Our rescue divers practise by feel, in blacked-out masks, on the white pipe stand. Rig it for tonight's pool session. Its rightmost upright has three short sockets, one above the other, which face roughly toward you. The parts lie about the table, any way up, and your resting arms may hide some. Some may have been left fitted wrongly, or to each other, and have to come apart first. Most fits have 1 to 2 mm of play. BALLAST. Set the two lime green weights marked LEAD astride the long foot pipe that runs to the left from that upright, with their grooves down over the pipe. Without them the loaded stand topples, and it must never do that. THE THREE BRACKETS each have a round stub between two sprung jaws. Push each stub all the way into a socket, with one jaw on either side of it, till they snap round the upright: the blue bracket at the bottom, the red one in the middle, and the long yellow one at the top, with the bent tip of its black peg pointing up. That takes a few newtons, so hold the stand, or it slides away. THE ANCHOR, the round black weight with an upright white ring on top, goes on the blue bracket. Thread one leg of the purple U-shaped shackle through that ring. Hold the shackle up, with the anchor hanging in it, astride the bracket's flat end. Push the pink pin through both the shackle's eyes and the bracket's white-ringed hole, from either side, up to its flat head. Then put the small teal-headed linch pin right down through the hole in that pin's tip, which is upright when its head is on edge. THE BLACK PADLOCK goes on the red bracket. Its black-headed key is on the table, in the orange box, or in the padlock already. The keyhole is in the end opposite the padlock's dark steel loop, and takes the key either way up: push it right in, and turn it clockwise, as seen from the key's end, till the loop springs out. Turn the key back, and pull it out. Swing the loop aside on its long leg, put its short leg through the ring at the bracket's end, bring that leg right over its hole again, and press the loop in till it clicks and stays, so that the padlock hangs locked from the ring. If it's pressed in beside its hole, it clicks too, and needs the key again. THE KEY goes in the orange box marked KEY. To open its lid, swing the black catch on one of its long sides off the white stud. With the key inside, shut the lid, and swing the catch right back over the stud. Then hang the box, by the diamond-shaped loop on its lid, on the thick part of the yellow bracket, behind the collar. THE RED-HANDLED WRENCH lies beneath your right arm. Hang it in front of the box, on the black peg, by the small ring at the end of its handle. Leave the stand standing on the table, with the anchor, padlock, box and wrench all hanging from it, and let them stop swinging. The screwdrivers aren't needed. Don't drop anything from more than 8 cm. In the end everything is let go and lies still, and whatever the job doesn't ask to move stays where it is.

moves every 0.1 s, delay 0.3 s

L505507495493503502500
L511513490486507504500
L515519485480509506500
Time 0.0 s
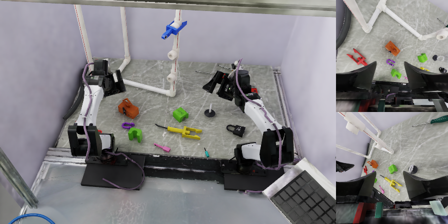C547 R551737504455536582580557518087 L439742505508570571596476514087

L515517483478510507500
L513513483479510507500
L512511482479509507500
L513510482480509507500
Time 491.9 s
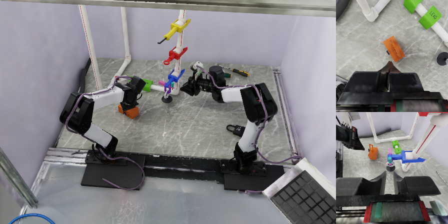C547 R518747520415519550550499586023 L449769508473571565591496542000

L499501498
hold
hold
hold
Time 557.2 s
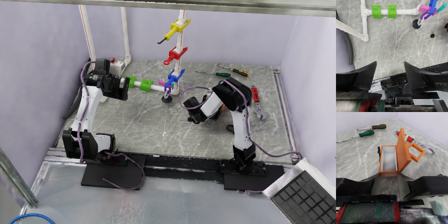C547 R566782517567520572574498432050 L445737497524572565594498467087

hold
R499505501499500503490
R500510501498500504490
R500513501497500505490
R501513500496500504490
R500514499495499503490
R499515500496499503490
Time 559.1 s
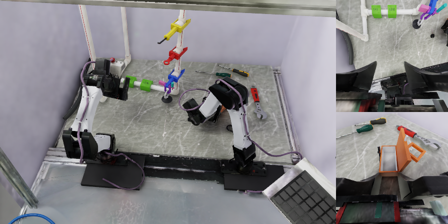C547 R565788518566523571573500432050 L445737497524572565594498467087

R501504497
R501504497
R501504497
R501504497
R501503497
R501503497
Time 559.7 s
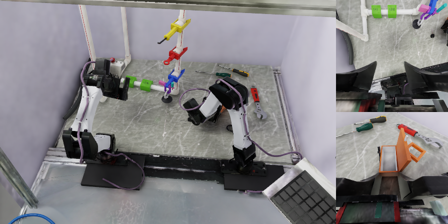C547 R565788518566524571573501432050 L445737497524572565594498467087

R501503497
R501503497
R501503497
R501503498
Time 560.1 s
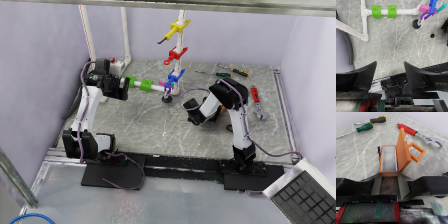C547 R565788518566524571573502432050 L445737497524572565594498467087

R501503498
R500502498
R500502498
R500502498
R501502498
R500502498
R501502498
R501502499
R501502499
R500502499499500499516
R500502499499500499516
R500502499499500499515
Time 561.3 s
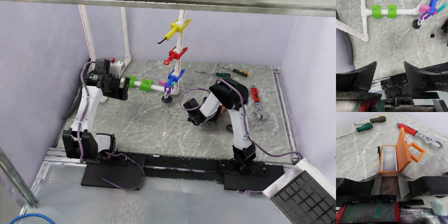C547 R565788517566524571573502432050 L445737497524572565594498467087

hold
R498501501
R498501501
R498501501
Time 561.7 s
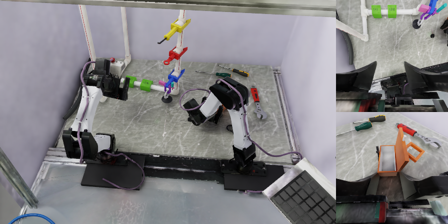C547 R566788517566524571573499432064 L445737497524572565594498467087

R499501502
R499501502
R499501502
R498501501
R499501501
R499501501
hold
R499501501
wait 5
R494493496501499501517
R489485491501499501517
R486477487500500500513
R482469485
R481463485
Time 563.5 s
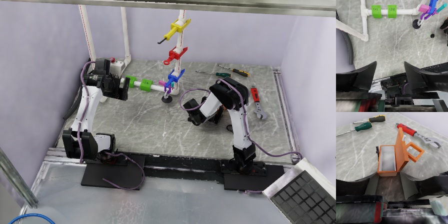C547 R566788516567524570573500431080 L445737497524572565594498467087

R483457486503500500500
R491458487499499499500
R495461487493497497500
R502468488488496496500
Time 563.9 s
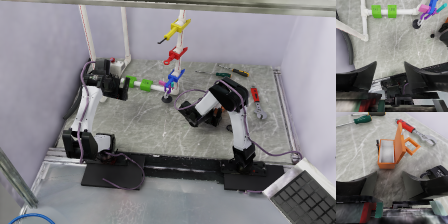C547 R561786510566530569574494433081 L445737497524572565594498467087

R503473492485495495500
R503477494483493495500
R503478496482492495500
R503478497481491495500
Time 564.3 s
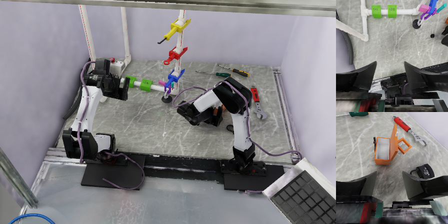C547 R562782503566538565574481436081 L445737497524572565594498467087

R504478497482490496500
R503478498482489496500
R503478498482488496500
R503478498482487497500
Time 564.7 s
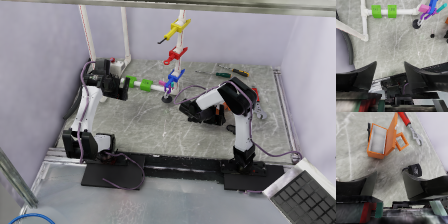C547 R565783498564551558577462448081 L445737497524572565594498467087

R503478498482486497500
R502477499483485499500
R502476499483484499500
R502476500484484500500
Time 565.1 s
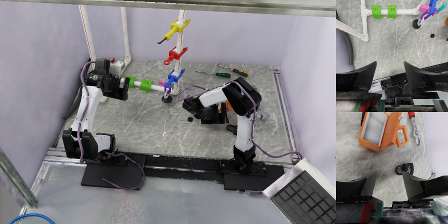C547 R568783493561562548579448467081 L445737497524572565594498467087

R502477500484483500500
R502477500484482501500
R502477501485481502500
R502477501486480503500
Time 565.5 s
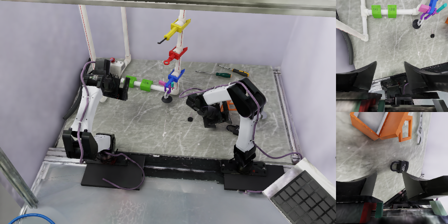C547 R570781488557573539581442489081 L445737497524572565594498467087

R502477502486480504500
R502478503487479505500
R503479503487478505500
R503479504488477506500
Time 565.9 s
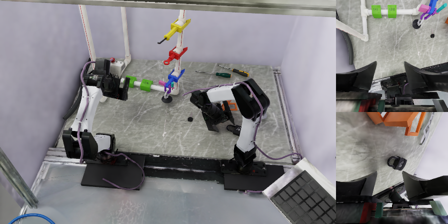C547 R572780483550582528582445514081 L445737497524572565594498467087

R503479505489476507500
R503480505489476508500
R503481505490475509500
R504482506491474510500
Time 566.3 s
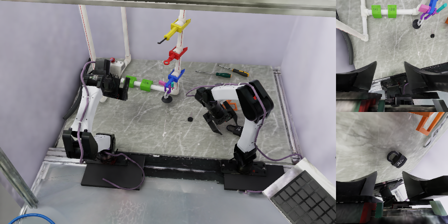C547 R574778480542589518581454538081 L445737497524572565594498467087

R504483507492474511500
R506484509493473511500
R507485509494473512500
R509487511495472512500
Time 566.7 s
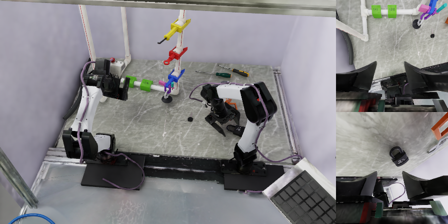C547 R576777477531595508576471559081 L445737497524572565594498467087

R510488512497471513500
R515491516499471514500
R519493518500471514500
R515494517503477510500
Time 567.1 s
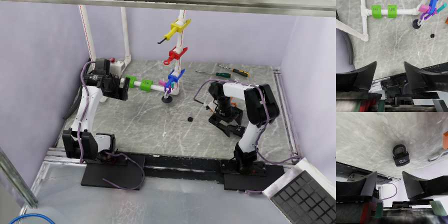C547 R580776476518598500565488575081 L445737497524572565594498467087

R514495517505480507500
R512496517507484504500
R514497517507487503500
R515497517508490502500
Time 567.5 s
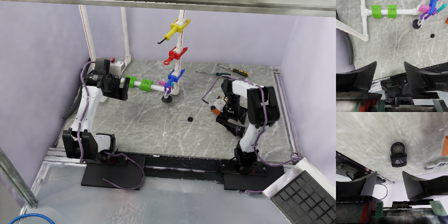C547 R585777477506600496554500584081 L445737497524572565594498467087

R513496518508491501500
R511497518509492501500
R511497518509492500500
R511498518508493500500
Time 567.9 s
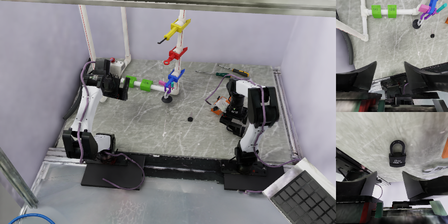C547 R588778478502600495548504588081 L445737497524572565594498467087

R510497518508493499500
R507496517508494499500
R505496517508495499500
R504496516508495499500
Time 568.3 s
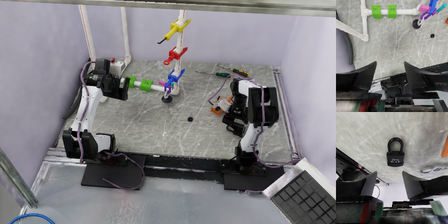C547 R590778479501600495546504589081 L445737497524572565594498467087

R504495516508496499500
R504495515508496498500
R504495514507497498500
R504495511506498498500
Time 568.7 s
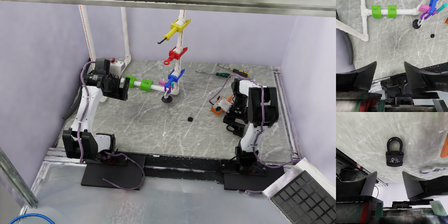C547 R591778479500600496544504590081 L445737497524572565594498467087

R503495508505499498500
R503495505503500498500
R503495503
R502497501
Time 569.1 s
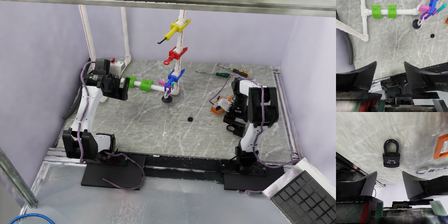C547 R591778482500600500541500591081 L445737497524572565594498467087

R501498501
R501498501
R500498501
hold
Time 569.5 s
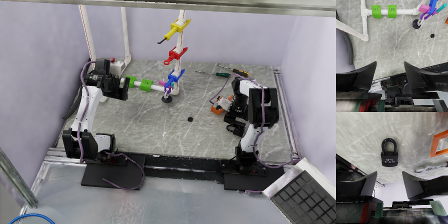C547 R592778482502600501541498591081 L445737497524572565594498467087

hold
hold
R500501498
R500501498
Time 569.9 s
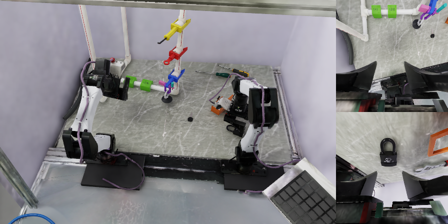C547 R592777483502600503541497591081 L445737497524572565594498467087

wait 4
R500511499
R500520499
R500523499499501500500
R500528497
R500526498
R501524498
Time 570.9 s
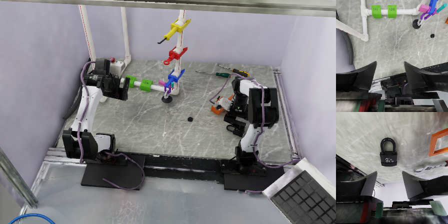C547 R592779483502600501541498591081 L445737497524572565594498467087

R501519498
R500517498
R500516498
R500518497
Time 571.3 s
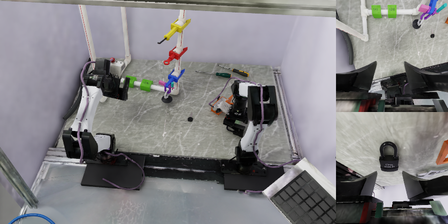C547 R592784483502600501542499591081 L445737497524572565594498467087

R500519496
R500518495
R500515495
R500511496
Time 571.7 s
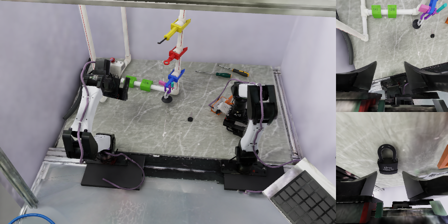C547 R592787483502600501542498591081 L445737497524572565594498467087

R500509496
R500509495
R500509494
R500509494
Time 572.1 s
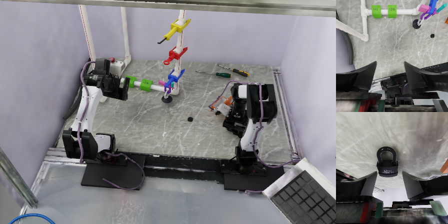C547 R592788483502600502542498591081 L445737497524572565594498467087

R500508494
R500504497
hold
hold
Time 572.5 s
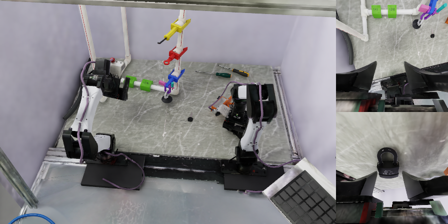C547 R592790482502600500542499591081 L445737497524572565594498467087

hold
hold
R500500499500500500460
R500500499500500500460
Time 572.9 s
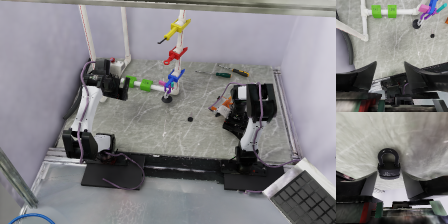C547 R592790482502600500542499591081 L445737497524572565594498467087

R500500499500500500460
R499500499500500500460
R499500499500500500460
R499500499500500500460
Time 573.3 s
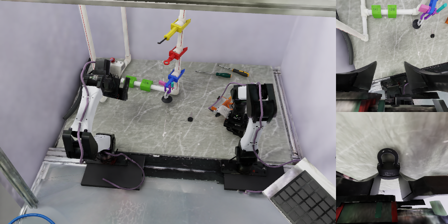C547 R592790482502600501542499591053 L445737497524572565594498467087

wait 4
R500483499
R499466499
R485456500500505500490
R472448505502510500490
R459456508503514500490
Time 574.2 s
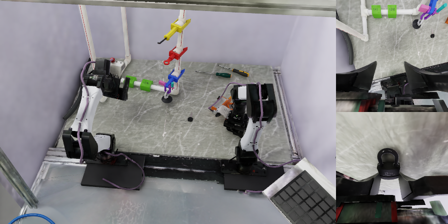C547 R592790481502600499543500590053 L445737497524572565594498467087

R453468503502517500490
R463478498500517500490
R462481498499518501490
R460482501500520501490
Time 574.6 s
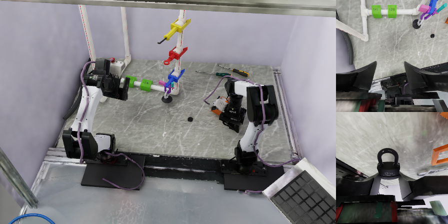C547 R583779483503600501550498587053 L445737497524572565594498467087

R460483504501517501490
R455482505501518502490
R454482504501519502490
R455482504501519502490
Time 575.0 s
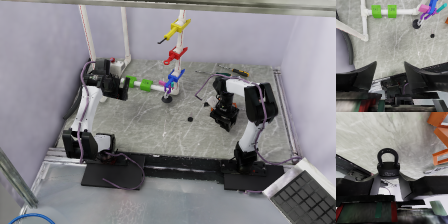C547 R572776481504600499562498579053 L445737497524572565594498467087

R452482503501519502490
R451482501500520502490
R451481501500520502490
R448481501500520502490
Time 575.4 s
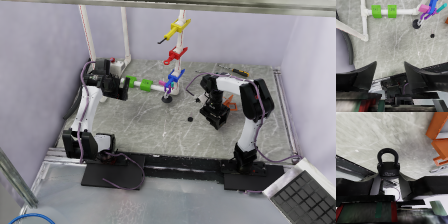C547 R560774481504600499573498568053 L445737497524572565594498467087

R448481501500521502490
R447480500500521502490
R461484500500516502490
R462483499500516502490
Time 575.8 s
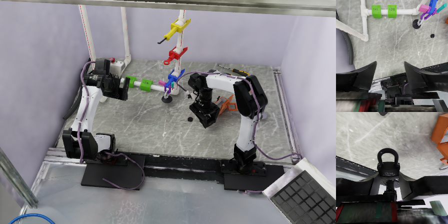C547 R546771481504600499584497554053 L445737497524572565594498467087

R460482498499517501490
R452480499500518501490
R459483500500514502490
R460483498500514502490
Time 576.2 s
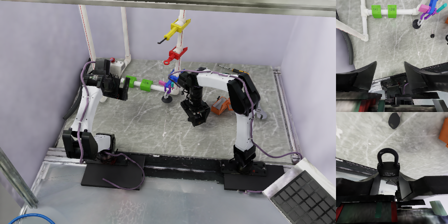C547 R536769481504600498592497540053 L445737497524572565594498467087

R461482497499516501490
R453480498500518501490
R461483498501513502490
R462486496500514502490
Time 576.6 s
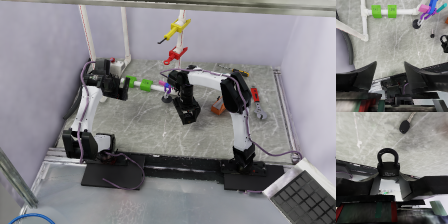C547 R524767481504600497596497527053 L445737497524572565594498467087

R462488495499516501490
R459489498499516501490
R465505498500512502490
R479519496500507502490
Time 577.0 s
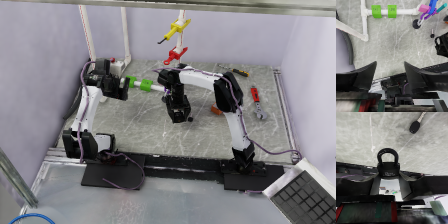C547 R513765481503600497599497513053 L445737497524572565594498467087

R490526496500504501490
R492526499
R489522501501500503490
R487518503502499504490
